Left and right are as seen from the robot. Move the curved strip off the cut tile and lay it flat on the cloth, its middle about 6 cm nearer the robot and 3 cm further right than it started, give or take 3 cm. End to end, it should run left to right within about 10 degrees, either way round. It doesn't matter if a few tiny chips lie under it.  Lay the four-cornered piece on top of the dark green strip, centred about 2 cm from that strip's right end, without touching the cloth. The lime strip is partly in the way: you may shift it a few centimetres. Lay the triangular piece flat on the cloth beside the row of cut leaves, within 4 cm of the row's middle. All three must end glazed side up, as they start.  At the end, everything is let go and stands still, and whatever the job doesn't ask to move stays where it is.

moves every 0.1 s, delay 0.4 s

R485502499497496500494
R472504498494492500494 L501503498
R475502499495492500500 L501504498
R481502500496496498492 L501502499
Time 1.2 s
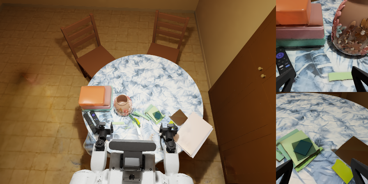C560 R563814360503537593600499497089e552801202 L439817363503540592600499497089e441801204

R478503501496498497492
R468504501496496499500
R467505501495496500492
R470506501495498499491
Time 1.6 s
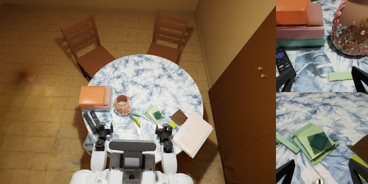C560 R553817359495544589600501506081e553801202 L439817363503540592600499497089e441801204

R470506502496498499495
R480504502
R481507501497499499492
R478509501495499498492
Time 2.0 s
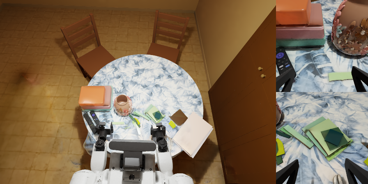C560 R540819358490551586599500511069e551802203 L439817363503540592600499497089e441801204

R467511501495498499500e494504511
R479505502e499503509
R484508502497499498493
R495507502497500497493e505503508 Le500500500
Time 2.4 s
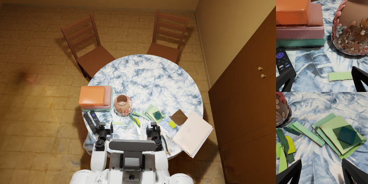C560 R530822358489556582599500513060e548803205 L439817363503540592600499497089e441801204

R483509503497498499500
R488506502e507504509 Le500500500
R499503503e513503508 Le500500500
R496505502498500498500
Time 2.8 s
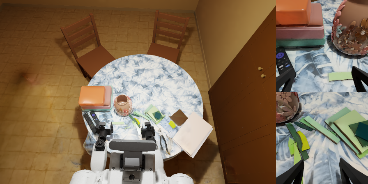C560 R519825357487560579599501516053e546804208 L439817363503540592600499497089e441801204

R498505503499500497495e509503509 Le500500500
R487509503497499499495
R489508502497498499500e507504511 Le500500500
R500505503e514503510 Le500500500
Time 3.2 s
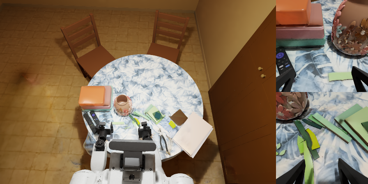C560 R513827357485562577598502518051e547805210 L439817363503540592600499497089e441801204

R496507503498500498500
R497506503e509503509 Le500500500
R494507503498499499500
R492511502497498499500
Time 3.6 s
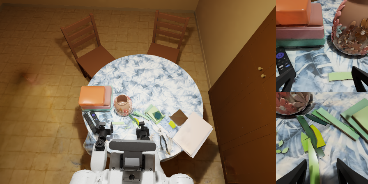C560 R509830357484566574598502520046e549806213 L439817363503540592600499497089e441801204

R497514503496499498500
R498514503496499498500
R498509504498499499500
R500505504
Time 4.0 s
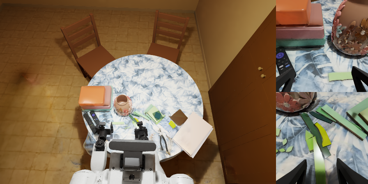C560 R505832356484568571598502521046e551807216 L439817363503540592600499497089e441801204

R501506503
R501507502e508501506
R501508502e510501506
R504508503
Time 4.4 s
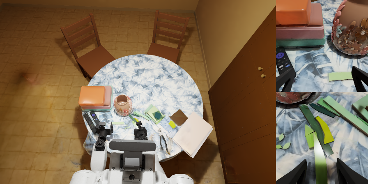C560 R505837357484572568597500522046e551807218 L439817363503540592600499497089e441801204

R507507504
R506504504
R504501504
R504500504
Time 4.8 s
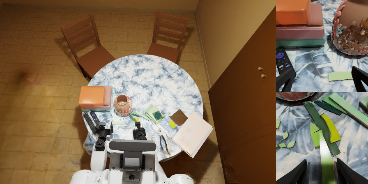C560 R502840356482572567597502523046e552808219 L439817363503540592600499497089e441801204

R503500503
R504501503
R503501503
R502500502
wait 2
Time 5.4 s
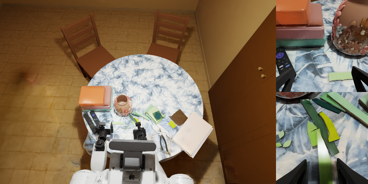C560 R503841356483572568597501523046e553808219 L439817363503540592600499497089e441801204

hold
R501508498499495500500
R501516496499491500500
R504516498500493499500
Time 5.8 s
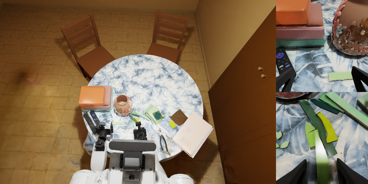C560 R504841357483572568597501523046e554808220 L439817363503540592600499497089e441801204

R505510500
R499504500
R498503500
R498503499499500500470e505500503
R499503499499500500470e505500503
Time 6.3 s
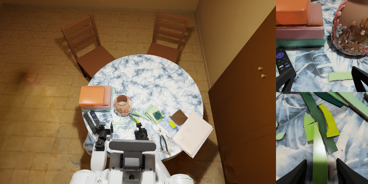C560 R505846356479572566595500530046e561808221 L439817363503540592600499497089e441801204

R501501501500500499484
R503502500500500499495
R503502500500500499495
R502502500500500499495
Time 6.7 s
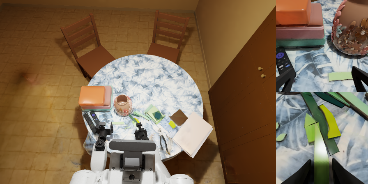C560 R504846356477572566595502530027e562808222 L439817363503540592600499497089e441801204

R504488499500500499505
R506473498
R504475496500492500500
R497485492500484502500
R502499491499480499500
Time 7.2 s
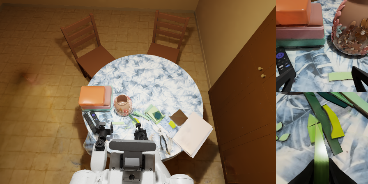C560 R503846356477572565595502531022e563808222 L439817363503540592600499497089e441801204

R507499493499481498500e565487531
R506496495500481499500e564483534
R506495494500479500500e563479536
R505496491500477500500e560476537
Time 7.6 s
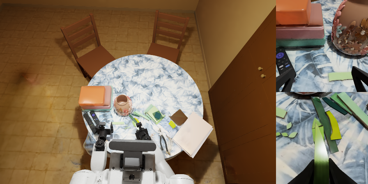C560 R505840354469573561590502544022e573806225 L439817363503540592600499497089e441801204

R507497491500476499500e557473538
R508497492500477498500e552471539
R509496493500478498500e546471538
R510497494500479498500e538472535
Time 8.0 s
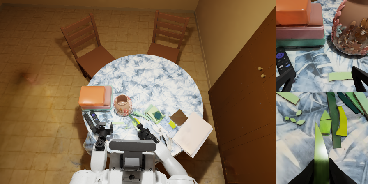C560 R506840351457574551577501563022e594801235 L439817363503540592600499497089e441801204

R509497496501480498500
R507497497501481499500
R504496495500481499500
R504501496500481499500
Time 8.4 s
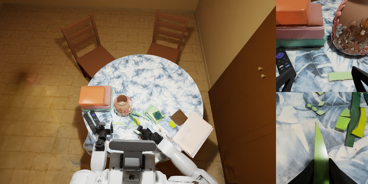C560 R507840345443575534554502584022e612792248 L439817363503540592600499497089e441801204

R503505497501481499500
R503509500501489499500
R500508501500497500500
R497508497
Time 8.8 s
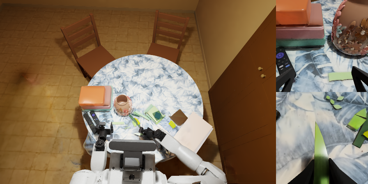C560 R510840342437576517529502596022e621783258 L439817363503540592600499497089e441801204

R496507496
R495507495
R494505495
R495506495
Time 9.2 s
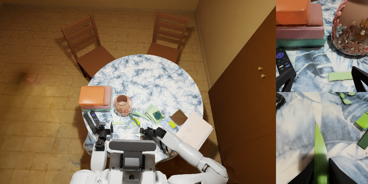C560 R512844343437577510516500599022e623781263 L439817363503540592600499497089e441801204

R495506495
R495505495
R495504495
R495503495
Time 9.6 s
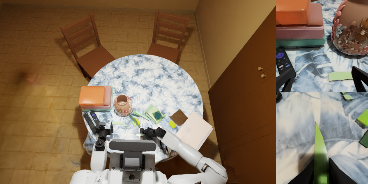C560 R512846343437577510516500599022e623781263 L439817363503540592600499497089e441801204

R495504495
R496504495
R495503494
R496504494
R496503495
R495503495
R496503496
R496500496500500501514
R496497497500500501514
R499485498499499501510
R502473499
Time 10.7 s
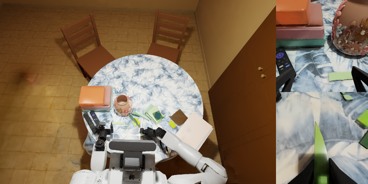C560 R512846343437577510516500599022e622782263 L439817363503540592600499497089e441801204

R499473505498506502500
R499479516498514502500
R494491514497516503500
R488501503494514504500
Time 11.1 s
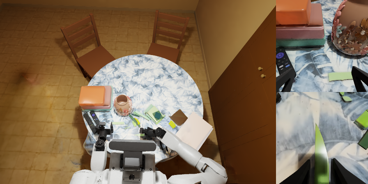C560 R511844343437577510516501599035e622782263 L439817363503540592600499497089e441801204

R485505500493514505500
R486502508495515506500
R489501513496516505500
R489502512496516505500
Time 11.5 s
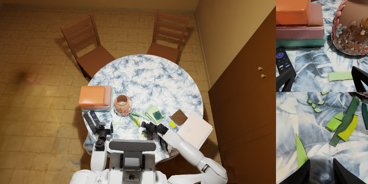C560 R514836353439576522535501594035e621783262 L439817363503540592600499497089e441801204

R486502509496515506500
R485503508496515506500
R487503508496515506500e473517488
R487502509497515506500e473516489
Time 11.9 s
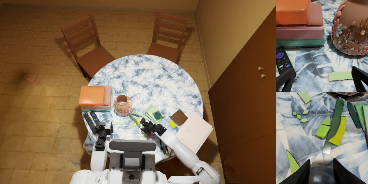C560 R511836359441574533555508583035e612791257 L439817363503540592600499497089e441801204

R490504508498514506500
R492508505498512505500
R489509499497509505500
R490506496498505504500e495502498
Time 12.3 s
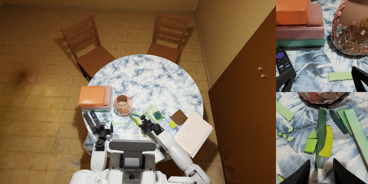C560 R508836366445571544572514568035e600799253 L439817363503540592600499497089e441801204

R493505495498501502500e507497503
R501507497
R504503504
R500502504
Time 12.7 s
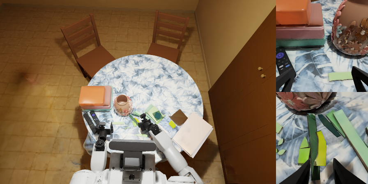C560 R507839370450569552582518555035e591803249 L439817363503540592600499497089e441801204

R498502501e510495507
R498501500e512494508
R500499501
R501497503
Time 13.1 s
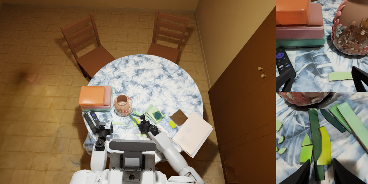C560 R506842368450570551582520554035e593802250 L439817363503540592600499497089e441801204

R500497502
R498497500
R498497500
R498497500
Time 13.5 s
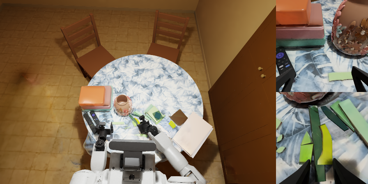C560 R505844368450570550582520554035e595801252 L439817363503540592600499497089e441801204

R499497500
R499498500
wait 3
R500502502
R501505504
R501506503
R501507501
R498506499e507496505
R497505498e508495506
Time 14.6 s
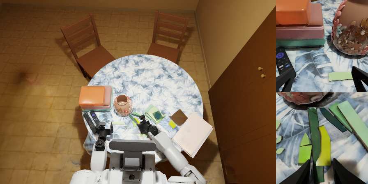C560 R506844369449570551582520554035e595801252 L439817363503540592600499497089e441801204

R501502500500500500483
R503502501500501500483
R502502500500500500491
R501502499500500500494
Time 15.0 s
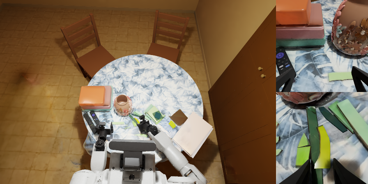C560 R505846369449569551581521554035e596801253 L439817363503540592600499497089e441801204

R501502499500500499494
R501502499500500499494
R500489502500500500504
R499476505
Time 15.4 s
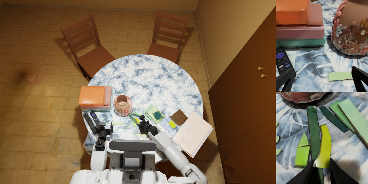C560 R505846369449569551581520554025e597800254 L439817363503540592600499497089e441801204

R496480510503496497500
R493490514506492495500e512490530
R494498516506490493500e515486535
R500499518506491492500
R503502516505496495500
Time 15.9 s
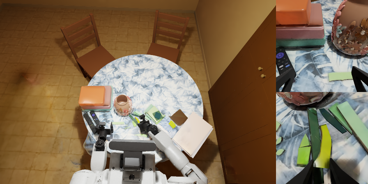C560 R505842370449570550581520555025e598800256 L439817363503540592600499497089e441801204

R501507509
R500511500
R499510497e504496505
R499501498500499500514e506495507
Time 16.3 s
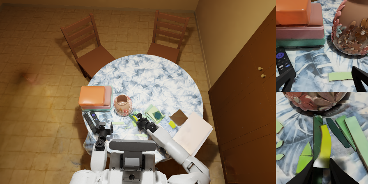C560 R502841374449571549575509565025e601796265 L439817363503540592600499497089e441801204

R501494502500499500508
R504480507
R502472504
R492477493504505496500
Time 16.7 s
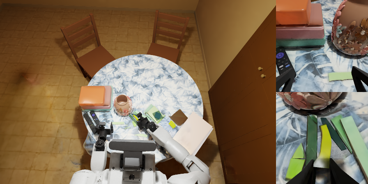C560 R502845375449571549575508566026e602796267 L439817363503540592600499497089e441801204

R487489484507511492500e486512485
R483499480504507496500e489509489
R478511472500503497507
R490510484503507494507
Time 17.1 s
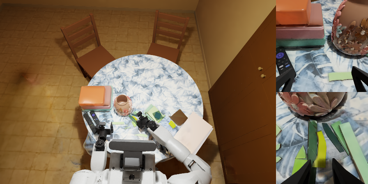C560 R504838376451571551576506565033e603795268 L439817363503540592600499497089e441801204

R493507489504508494505
R488508485501504497500e490506494
R490508489e498500502
R496508496
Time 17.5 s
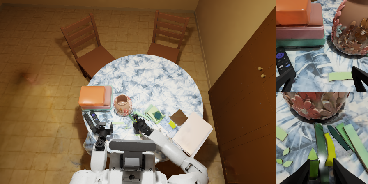C560 R499836371464570561583494556037e599798265 L439817363503540592600499497089e441801204

R504504506
R505504507
R501506502e505496508
R500504500e506495510
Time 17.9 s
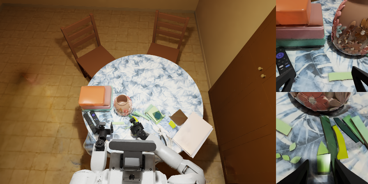C560 R494840366470571563585491552039e595800262 L439817363503540592600499497089e441801204

R502502502
R503500505
R502500504
hold
